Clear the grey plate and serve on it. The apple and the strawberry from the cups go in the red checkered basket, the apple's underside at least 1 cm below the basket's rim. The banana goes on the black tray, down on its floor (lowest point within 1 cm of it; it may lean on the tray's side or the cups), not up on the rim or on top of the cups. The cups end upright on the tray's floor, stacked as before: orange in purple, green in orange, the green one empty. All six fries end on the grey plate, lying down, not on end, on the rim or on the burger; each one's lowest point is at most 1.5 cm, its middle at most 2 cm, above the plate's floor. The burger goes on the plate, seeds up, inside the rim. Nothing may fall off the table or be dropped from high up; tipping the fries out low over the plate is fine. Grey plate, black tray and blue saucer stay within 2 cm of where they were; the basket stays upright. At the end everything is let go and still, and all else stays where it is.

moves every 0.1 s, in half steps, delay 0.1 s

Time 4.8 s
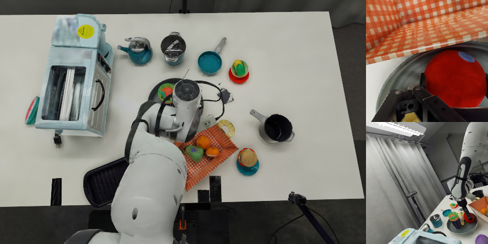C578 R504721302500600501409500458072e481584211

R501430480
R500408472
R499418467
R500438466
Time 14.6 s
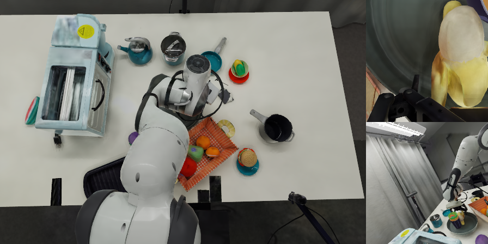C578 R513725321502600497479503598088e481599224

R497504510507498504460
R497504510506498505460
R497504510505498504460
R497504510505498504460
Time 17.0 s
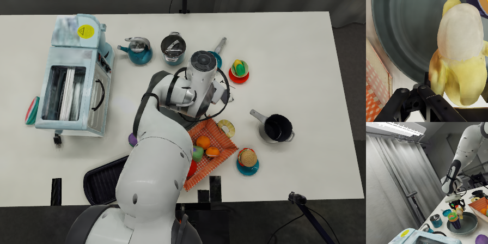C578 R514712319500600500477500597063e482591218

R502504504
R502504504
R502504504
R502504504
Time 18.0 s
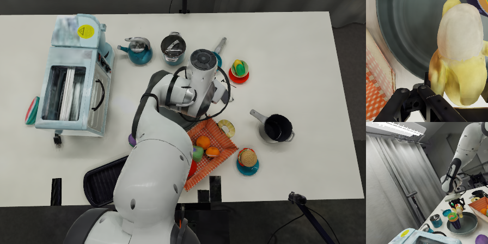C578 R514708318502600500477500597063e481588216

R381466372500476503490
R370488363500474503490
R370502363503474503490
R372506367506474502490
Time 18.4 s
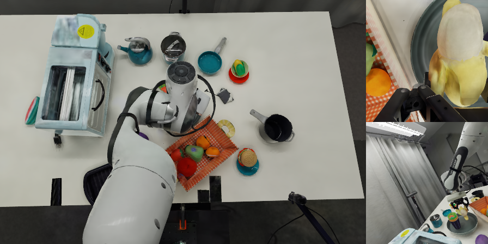C578 R498704303501600497466503594063e476578204

R375506369506476502490
R375502372506476502490
R376500373506476502490
R377498376507476504490
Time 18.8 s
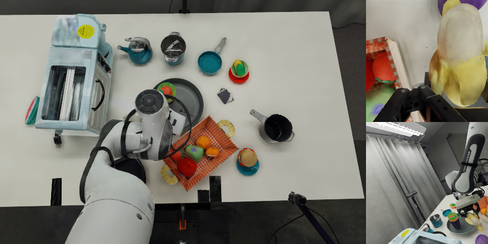C578 R479708284501600497455504589062e473570193

R378498377509476502490
R380498379509476502490
R380498382509476502490
R382498383507476504490
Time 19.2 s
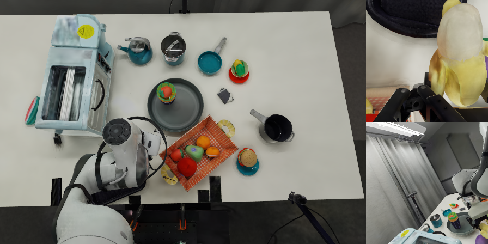C578 R460710267501600497444503583062e471566182

R383498387506476502490
R385498388506476502490
R384500390506476502490
R396516403507480504490
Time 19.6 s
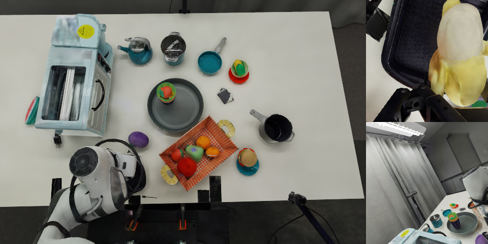C578 R441712249501600497433503575062e469564175

R410534417507482504490
R444548448507490504490
R471556473506494502490
R488556495
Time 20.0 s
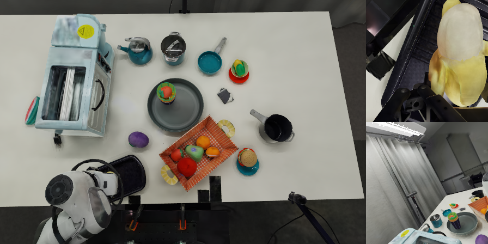C578 R428717235501600499427502568062e466564173

R495556506
R494540510
R494524513
R494510516503500503514
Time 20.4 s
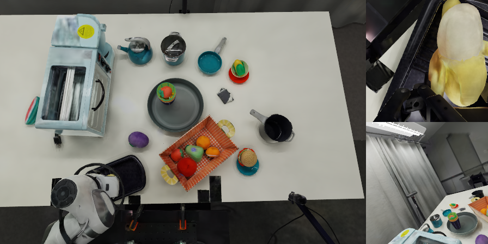C578 R428724233502600499426502568062e463566179

R495502519503500503513
R497500516503502503513
R498500512502500501508
R499502504
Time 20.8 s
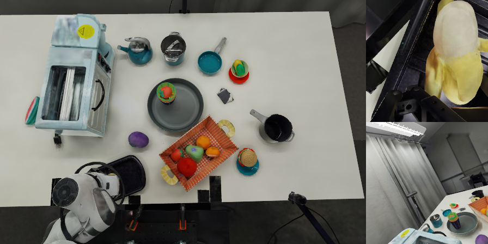C578 R427724235501600500427500568075e462566180

hold
hold
hold
hold
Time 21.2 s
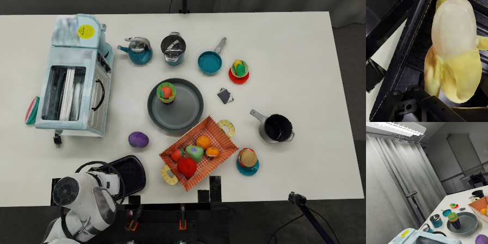C578 R427725236500600500427500568075e462566181

hold
hold
hold
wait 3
R501470498500500500513
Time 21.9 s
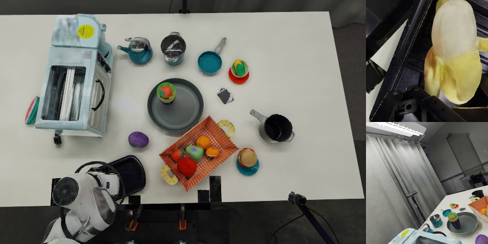C578 R427725236500600500427500568075e462566180

R501442498500500500513
R514400509501500498511
R527364515503502497500
R554364545506504492500
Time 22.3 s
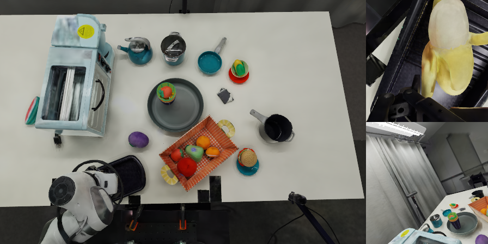C578 R427719238501600501426500568088e465565176

R579378568511504491500
R599416591514504486500
R612450604514504483500
R611472614514504480500
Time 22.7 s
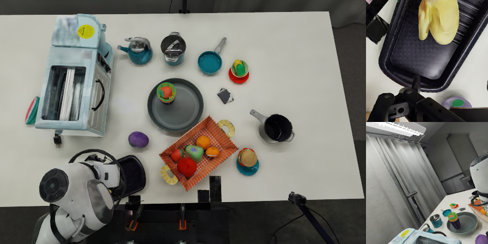C578 R437702250505599509427498569088e471562164

R606484620514506477500
R595488629516508477500
R587492636518508476500
R578496644523510472500
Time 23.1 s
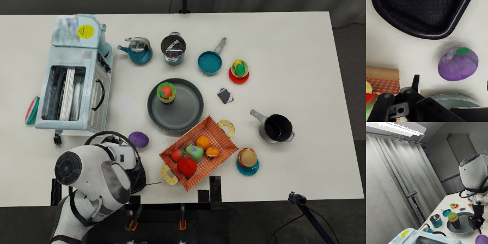C578 R454698268517597518428499569088e472562169

R573498650526510472500
R565500656528510469500
R560500659533510467500
R557500662532510464500
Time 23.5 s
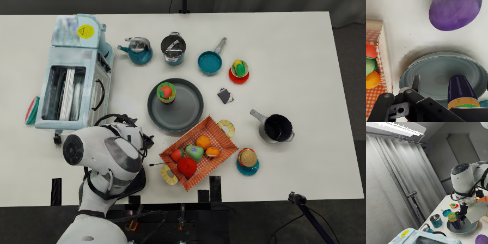C578 R467696289532589531429500571088e472566181

R556500661534510463500
R547498643530508468500
R535498626527508471500
R519498584519506480500
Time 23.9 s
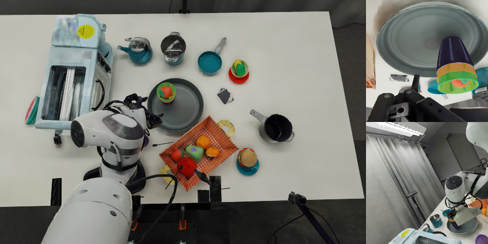C578 R476695310546577544431500573088e470572195

R505496551512506486500
R498494524506504492500
R497490513505504494500
R498488506504504495500
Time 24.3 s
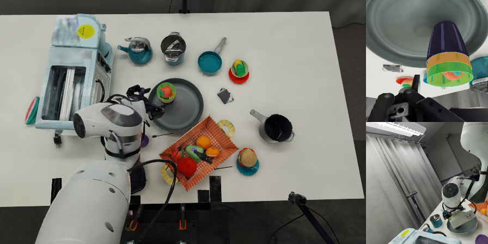C578 R478696318551572547432500574088e468576201

R499490504504504495500
R499492502
R497496500
hold
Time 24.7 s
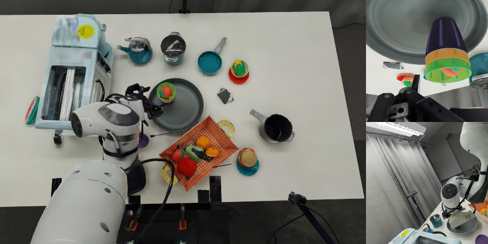C578 R477695319553571547433500575088e468576201

hold
hold
hold
hold
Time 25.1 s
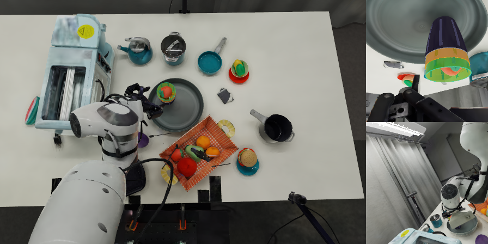C578 R477695319553570547434500575088e467576201

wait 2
R511518512
R523534522
R536554535
R544570547
R540570549
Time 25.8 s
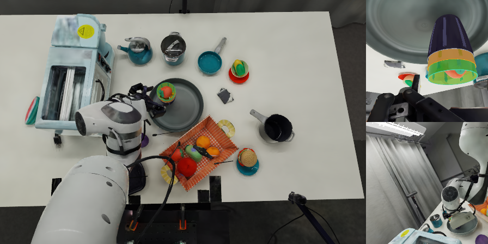C578 R481698321555569547434502575088e467578204

R536566548501498506500
R528552542501496506500
R520542535501496506500
R509526526501496506500
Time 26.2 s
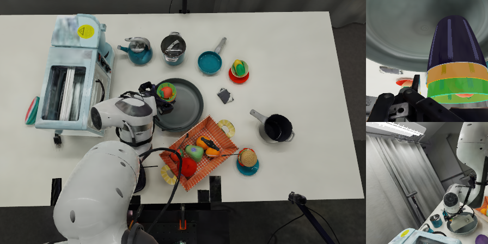C578 R487707326555569546434502575088e467584211

R503516518501498506500
R497508513501498506500
R496504507501498506500
R496504505501498506500
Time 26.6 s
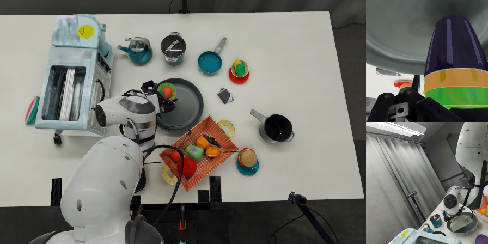C578 R489709328555569546434502575088e468587214

R496504502501498506500
R497504503501498506460
R500504503499498504460
R502504501500500503460
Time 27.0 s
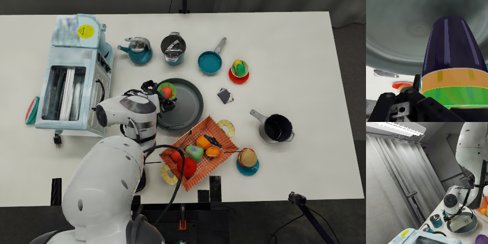C578 R488710329554570547434501575082e468587214

R500504500500500500460
R498502499500500500460
R498502499500500500460
R499482494
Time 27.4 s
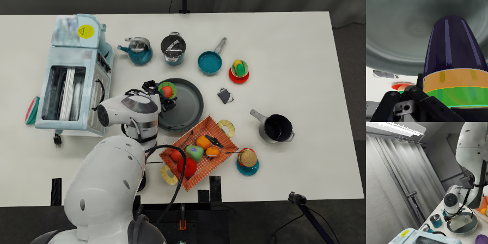C578 R489710329553571547433500575079e469586214

R503462490
R504442485
R507424480
R506432477
R505448473
R502468470
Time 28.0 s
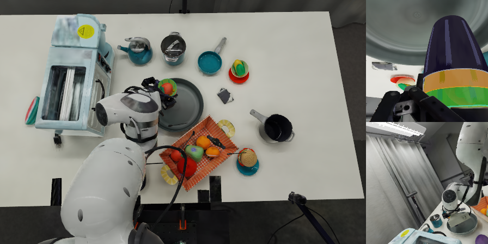C578 R489703330553569549433498574079e469584212

R500482472494502501490
R501486474493502499490
R502486476494502501490
R503482481
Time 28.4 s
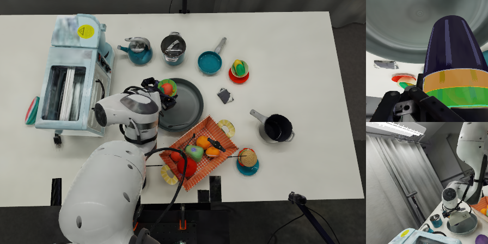C578 R489702328552571548433499574079e470582210

R504484485
R503488490
R502496494
hold
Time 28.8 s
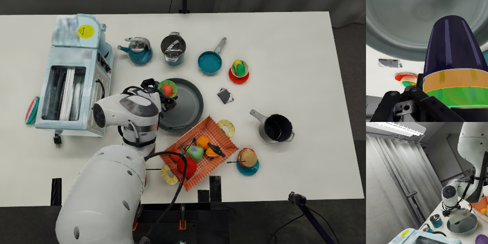C578 R489699326552571547433500574079e470581208

R500504503
R499504504
R501504506
R501504506
R501504506
R501504506
R501504506
R501504506
R502504504495492493490
R505504504489484488490
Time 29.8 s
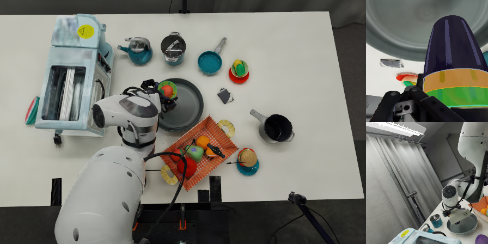C578 R489700326553571547433500574079e470580207

R510504503480472481490
R513504503473462473490
R520504501464450465490
R521504500458440457490
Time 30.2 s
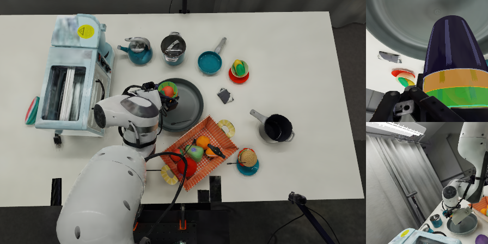C578 R491701325553571546425515564079e470581208

R525506498452430452490
R527506496447424448490
R517512496445420444490
R507516495444420443490
